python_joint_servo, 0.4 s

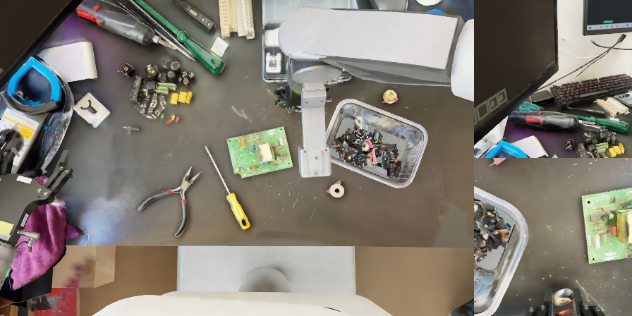R joints 89 22 -120 -92 -13 -20 58, 366 -61 28, 0 0 -100, -4 100 0, 21. L joints 76 26 -29 -126 -35 -17 -19, 261 332 155, 93 -24 -27, -25 -97 -1, 70. Camera 152 -4 855, 15 6 -99, 1 -100 -6
right.servo_j([1.557, 0.392, -2.102, -1.606, -0.220, -0.343, 1.007])
right.gripper.move(0.021)
left.servo_j([1.323, 0.447, -0.508, -2.199, -0.604, -0.299, -0.339])
left.gripper.move(0.070)

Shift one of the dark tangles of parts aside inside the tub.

right.servo_j([1.558, 0.394, -2.103, -1.608, -0.219, -0.346, 1.008])
right.gripper.move(0.032)
